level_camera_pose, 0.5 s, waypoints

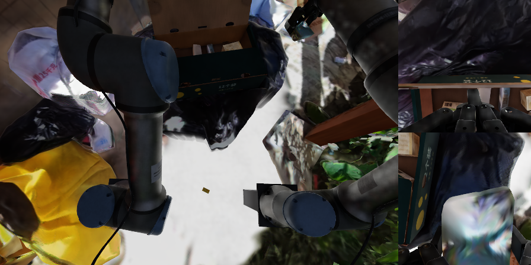R 367 562 573, -9 100 0, 90 8 43, 72. L -69 472 694, -9 100 0, 98 9 20, 0. Camera 1202, -2 96 27, 100 2 0
R592641393491600500590508543072 L483618424491600500598509520000

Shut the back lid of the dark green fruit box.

R592640393490600500590509543032 L481619430492600500598508520000
